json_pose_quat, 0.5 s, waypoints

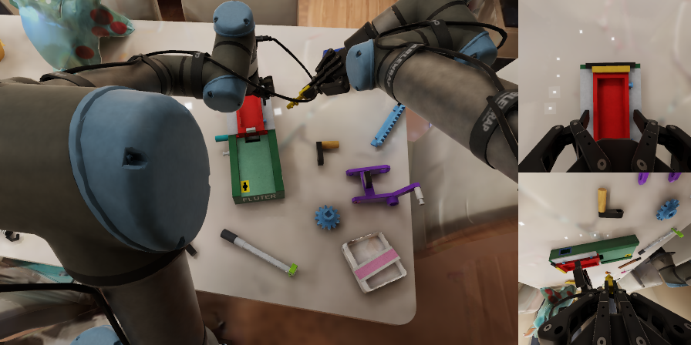R 576 24 207, -28 72 -64, -96 -21 18, 11. L 636 188 70, 18 5 -98, 26 -97 0, 85. Camera 84 12 758, 45 15 -88, 16 -98 -8
{"right": {"position": [0.576, 0.024, 0.207], "rotation": [0.198, -0.679, 0.598, 0.378], "gripper": 0.011}, "left": {"position": [0.636, 0.188, 0.070], "rotation": [0.011, -0.987, -0.128, -0.092], "gripper": 0.085}}

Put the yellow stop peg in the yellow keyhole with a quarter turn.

{"right": {"gripper": 0.000}, "left": {"position": [0.631, 0.188, 0.100], "rotation": [0.011, -0.987, -0.128, -0.091], "gripper": 0.038}}
